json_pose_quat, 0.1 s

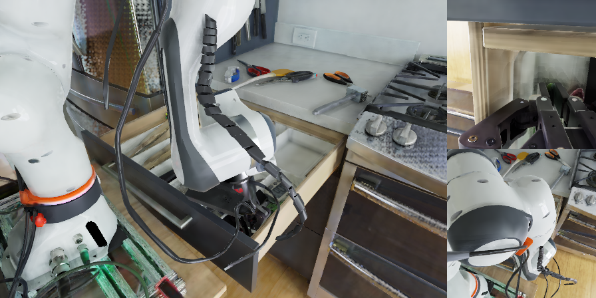R 280 -242 -138, 2 -29 -96, -8 95 -29, 13. Camera -63 -514 412, 56 59 -57, 72 -70 -2
{"arm": {"position": [0.280, -0.242, -0.138], "rotation": [0.006, -0.043, 0.988, -0.146], "gripper": 0.013}}

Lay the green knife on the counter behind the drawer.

{"arm": {"position": [0.279, -0.233, -0.112], "gripper": 0.000}}
